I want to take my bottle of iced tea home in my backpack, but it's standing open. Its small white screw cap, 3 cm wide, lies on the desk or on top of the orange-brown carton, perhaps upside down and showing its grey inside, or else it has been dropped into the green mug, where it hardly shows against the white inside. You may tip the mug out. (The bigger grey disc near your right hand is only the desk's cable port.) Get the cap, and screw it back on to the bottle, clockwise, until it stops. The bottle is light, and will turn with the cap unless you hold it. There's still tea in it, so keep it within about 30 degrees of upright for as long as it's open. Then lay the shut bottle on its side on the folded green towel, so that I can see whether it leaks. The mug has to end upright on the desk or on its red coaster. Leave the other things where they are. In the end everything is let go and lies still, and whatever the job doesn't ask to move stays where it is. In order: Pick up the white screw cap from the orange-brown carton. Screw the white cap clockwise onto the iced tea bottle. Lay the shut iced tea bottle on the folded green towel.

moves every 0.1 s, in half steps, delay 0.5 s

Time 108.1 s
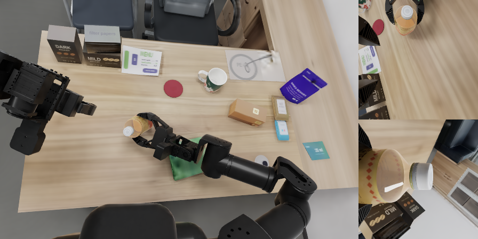C567 R502708318417533546519439577076e623659251 L465661316516593532409502541054e393619261

R529506488506494487490
R517506492503496494490
R517506492503496494490
R525508488505494489490
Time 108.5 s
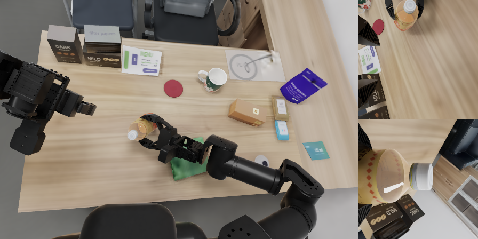C567 R506709315418537544510434575076e625656248 L465661316516593532409502541054e393619261

R531506490506494487490
R527506488506494487490
R527506488507494489490
R517504492503496494490
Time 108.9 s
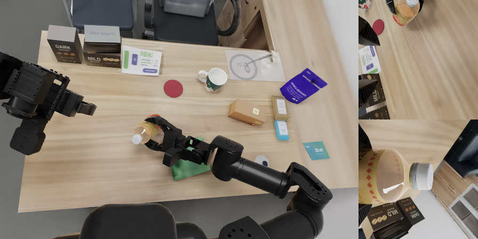C567 R510709314419540542504431573076e627653245 L465661316516593532409502541054e393619261

R519506491503496492490
R525506488507494489490
R529506490506494487490
R529508488506494487490
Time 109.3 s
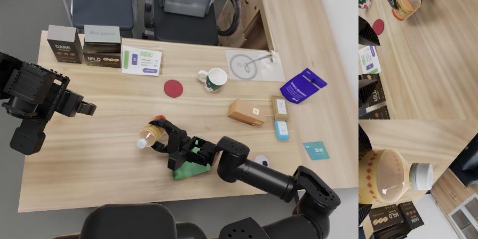C567 R515709312420544541495428569076e629649242 L465661316516593532409502541054e393619261

R529504488507494489490
R519506491503498494490
R517506494503498492490
R523506489505494489490
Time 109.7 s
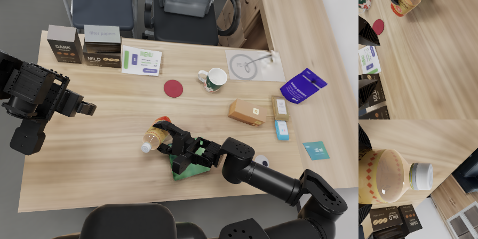C567 R520710310422548539487426566076e631646239 L465661316516593532409502541054e393619261

R529504490507494489490
R531506492506494487490
R529506490506494487490
R518502496505498493490
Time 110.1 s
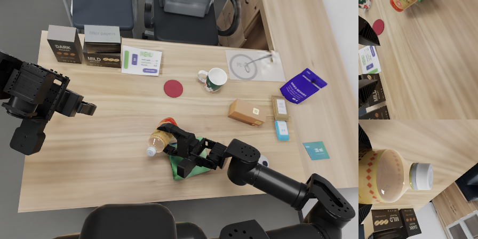C567 R524711308424552539480424562076e632643235 L465661316516593532409502541054e393619261

R519502493505498493490
R525504490507494489490
R529506490506494487490
R529504490506494487490
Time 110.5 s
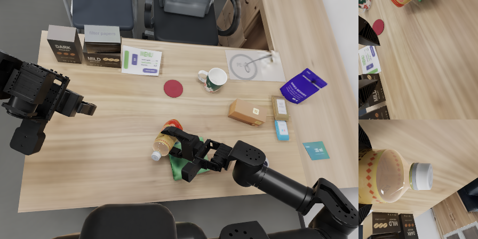C567 R530711305426556538470423557076e633641232 L465661316516593532409502541054e393619261

R529504490507494489490
R520502495503498494490
R520504495503498492490
R525504492507494489490
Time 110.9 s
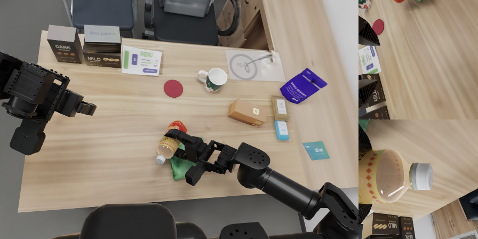C567 R534712304429559538463423552076e634638229 L465661316516593532409502541054e393619261

R529504492509494489490
R531504492507496489490
R529504490506496487490
R519504493505496491490
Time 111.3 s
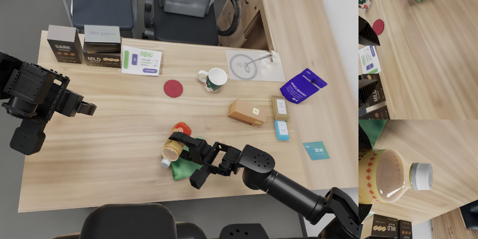C567 R538712302432563537456424548076e634635226 L465661316516593532409502541054e393619261

R517502494503496494490
R525504492505496489490
R533504493508496487490
R529504490509494489490
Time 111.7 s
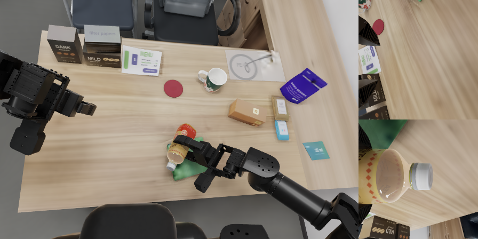C567 R544713299435567537447426541076e634632222 L465661316516593532409502541054e393619261

R529504490507494489490
R517504494503498494490
R518506496503498494490
R521512493505496491490
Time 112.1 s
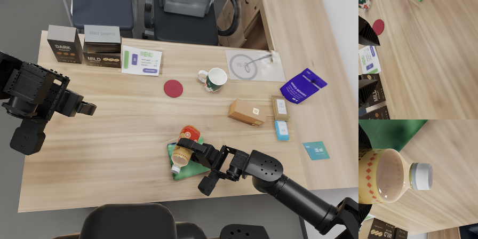C567 R548713297438569538441428536076e634630219 L465661316516593532409502541054e393619261

R525514492505496491490
R523512491503498492490
R521512491503498492490
R513514494
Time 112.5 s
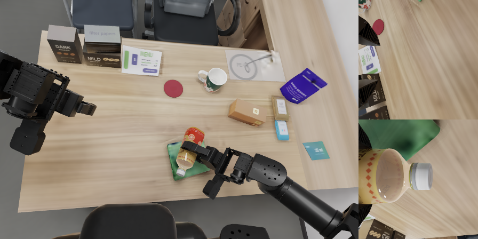C567 R552713296441571538435430530076e634627216 L465661316516593532409502541054e393619261

R510518497500500498490
R510518497500500498490
R510516497501500496490
R508516499
